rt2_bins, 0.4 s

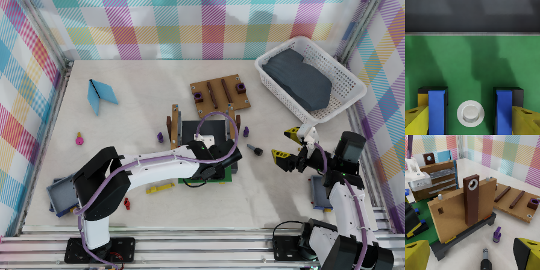R 259 -227 190, 59 78 -21, 80 -60 1, 69. L 235 -5 72, 40 1 -92, 2 -100 0, 66. Camera -159 -6 967, 50 1 -87, -1 -100 -1

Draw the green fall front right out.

0 128 128 128 128 128 128 66 120 129 127 128 130 128 80
